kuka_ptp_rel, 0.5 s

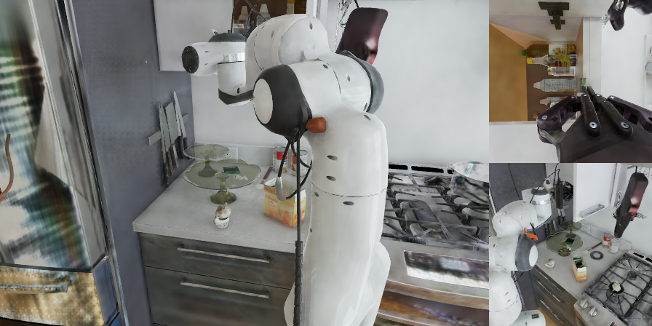R joints 37 3 -26 -92 -91 128 7, 744 -14 561, 75 -66 -3, -1 2 -100, 4. Camera -383 252 631, 91 -19 -38, -21 -98 0

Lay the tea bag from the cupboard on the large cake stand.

PTP_REL {A1 0.68, A2 -1.43, A3 1.12, A4 -1.40, A5 -0.03, A6 -2.01, A7 -0.43}
GRIP(0.2)
